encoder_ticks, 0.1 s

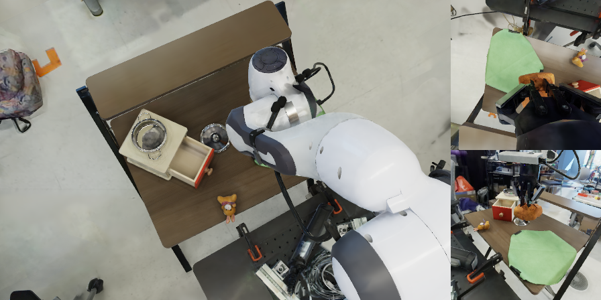R joints 11 22 -13 -121 2 137 -18, 548 -30 169, -11 -6 -99, -27 96 -2, 27. Camera 279 238 1197, 25 -13 -96, -45 -89 0
2169,2299,1902,669,2067,3603,1840,27

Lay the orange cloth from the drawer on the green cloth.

2140,2282,1891,620,2090,3664,1832,0
